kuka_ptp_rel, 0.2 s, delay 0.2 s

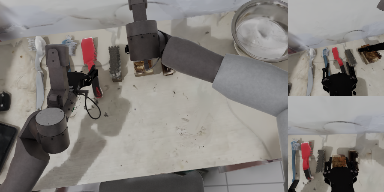R joints 74 12 -88 -70 133 29 -68, 551 -5 70, 40 4 -91, 3 -100 -3, 57. L joints -8 35 28 -121 -62 46 46, 488 175 102, 80 -13 -58, -15 -99 1, 69. Camera 147 -5 850, 31 0 -95, -7 -100 -3

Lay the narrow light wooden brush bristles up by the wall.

R: PTP_REL {A1 0.06, A2 -0.70, A3 -0.12, A4 1.13, A5 -0.08, A6 0.25, A7 0.34}
R: GRIP(16.0)
L: GRIP(70.2)
